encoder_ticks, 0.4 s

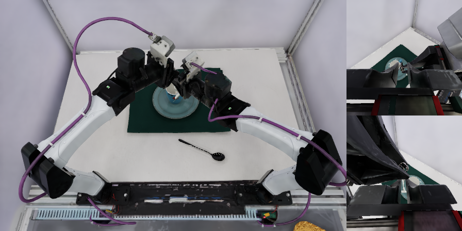R joints 43 82 60 17 -1 -1, 337 24 305, 70 71 -9, 71 -71 0, 13. L joints -37 79 78 -15 7 3, 342 28 347, 68 -68 -28, -70 -71 -1, 27. Camera -168 6 957, 48 3 -87, 0 -100 -3
2541,2976,2732,2237,2039,2040,13,1632,2948,2939,1874,2131,2085,27

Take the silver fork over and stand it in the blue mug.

2541,2975,2732,2236,2039,2040,0,1632,2957,2939,1883,2133,2074,0
